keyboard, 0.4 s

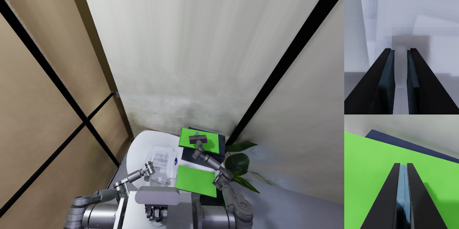R 263 1050 700, 7 57 82, 99 -15 2, 0. L -184 1332 415, -7 100 1, 15 0 99, 8. Camera 1362, 2 74 67, 100 -3 0

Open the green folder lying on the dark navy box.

R> a113 w4 k1 q8 l5 L> x8
